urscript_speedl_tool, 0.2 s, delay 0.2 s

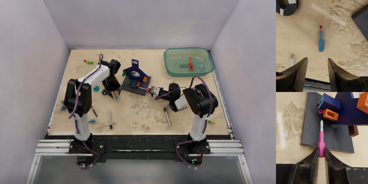R 79 909 515, -87 22 43, 28 -51 82, 13. L -147 889 473, -3 100 0, 88 3 47, 41. Camera 954, 0 87 48, 100 0 0

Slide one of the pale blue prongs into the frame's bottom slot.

speedl(in_tool([0.000, 0.000, 0.000, 0.00, 0.00, 0.00]), a=5) # right
rq_move(255) # right
speedl(in_tool([-0.001, 0.002, 0.029, -0.02, -0.01, -0.01]), a=5) # left
rq_move(169) # left
